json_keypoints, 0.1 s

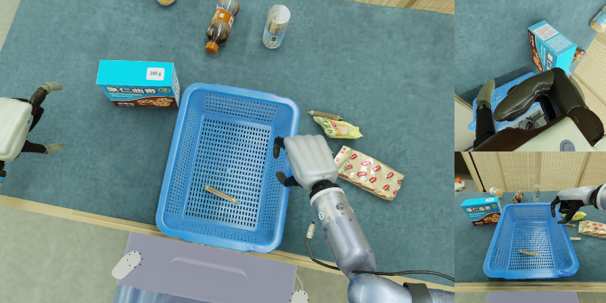R 370 -85 135, -19 62 -76, 94 34 4, 29, tips -29 100 111, -48 123 133, -43 83 84, -52 90 63, -65 85 49. L 360 367 181, 46 -52 -72, 86 4 52, 106, tips 14 67 141, 28 160 148, 27 82 90, 50 87 92, 55 81 62. Camera 223 10 805, 22 2 -97, 21 -98 3
{"right": {"points": [393.4, -159.6, 226.6, 347.3, -93.5, 134.4, 393.1, -77.0, 136.2], "thumb": [-28.8, 99.7, 110.7], "index": [-47.6, 123.3, 133.4], "middle": [-43.1, 83.3, 83.8], "ring": [-52.4, 89.7, 63.4], "little": [-64.8, 85.2, 49.4]}, "left": {"points": [304.4, 429.6, 267.3, 413.6, 370.0, 213.5, 305.8, 364.6, 148.3], "thumb": [14.1, 66.6, 140.7], "index": [28.4, 160.1, 148.0], "middle": [27.3, 81.5, 90.2], "ring": [49.9, 86.7, 91.7], "little": [54.7, 80.6, 62.3]}}

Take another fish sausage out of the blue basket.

{"right": {"points": [385.3, -141.1, 220.8, 335.1, -75.8, 128.8, 389.9, -56.3, 131.2], "thumb": [-29.1, 99.3, 111.3], "index": [-47.6, 123.4, 133.4]}}
